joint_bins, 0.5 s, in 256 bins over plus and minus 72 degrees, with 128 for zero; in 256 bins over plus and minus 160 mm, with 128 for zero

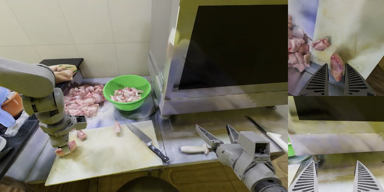R joints -128 3 8 -163 4 -16 5, 345 -263 195, 93 -1 -37, -1 -100 2, 119. L joints -88 62 166 -135 -88 65 16, 320 402 75, 6 28 -96, -86 -47 -20, 51. Base. Camera 59 27 625, 75 1 -66, 1 -100 0

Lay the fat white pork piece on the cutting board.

128 128 128 128 128 128 128 253 113 118 130 126 160 127 83 143 128 128 128
